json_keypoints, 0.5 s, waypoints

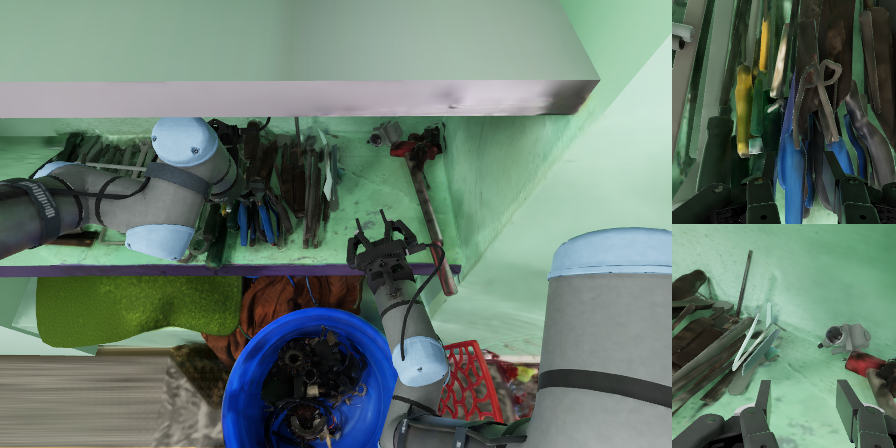R 518 -59 109, 95 22 -23, 28 -92 29, 47. L 561 220 102, 30 3 -95, 13 -99 1, 33. Camera 148 2 756, 48 1 -87, 4 -100 0
{"right": {"points": [404.6, -84.6, 136.5, 509.1, -28.2, 99.1, 527.7, -89.2, 118.3]}, "left": {"points": [524.5, 216.8, 215.9, 564.1, 193.6, 101.8, 557.4, 246.6, 101.2]}}

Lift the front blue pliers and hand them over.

{"right": {"points": [408.8, -91.9, 138.2, 514.7, -37.2, 102.2, 532.2, -97.7, 123.0]}, "left": {"points": [525.6, 217.0, 212.9, 564.2, 193.7, 98.6, 557.5, 246.4, 98.0]}}
